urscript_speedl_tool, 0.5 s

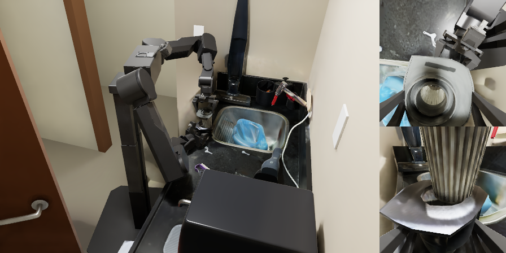R 75 909 1273, 70 4 71, 72 0 -70, 65. L 81 782 1278, -3 95 -30, -96 5 26, 83. Base. Camera 959, 0 56 83, 100 0 0

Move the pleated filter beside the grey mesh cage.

speedl(in_tool([0.001, 0.001, -0.002, 0.00, 0.00, 0.00]), a=5) # right
rq_move(108) # right
speedl(in_tool([-0.015, 0.012, 0.081, -0.03, 0.02, 0.01]), a=5) # left
rq_move(61) # left
set_base([0.000, 0.000, 0.016])
